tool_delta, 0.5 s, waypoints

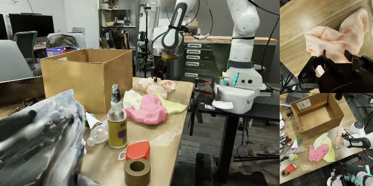R 129 384 1277, 2 100 -1, -72 0 -69, 61. Camera 456, 0 35 94, 100 0 0

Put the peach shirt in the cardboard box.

R495497518500498500496
